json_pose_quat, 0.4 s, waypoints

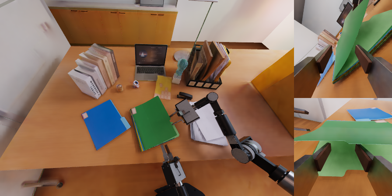R 673 -37 93, -9 85 -53, 99 11 0, 45. L 538 56 85, 100 2 -8, -5 -62 -78, 43. Base. Camera 483 208 745, 52 -19 -83, -28 -96 4
{"right": {"position": [0.673, -0.037, 0.093], "rotation": [0.363, -0.583, -0.650, -0.325], "gripper": 0.045}, "left": {"position": [0.538, 0.056, 0.085], "rotation": [0.301, -0.667, 0.313, -0.606], "gripper": 0.043}, "base": [0.000, 0.000, 0.000]}

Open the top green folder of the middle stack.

{"right": {"position": [0.673, -0.037, 0.092], "gripper": 0.044}, "left": {"position": [0.540, 0.034, 0.082], "rotation": [0.340, -0.621, 0.350, -0.613], "gripper": 0.044}}
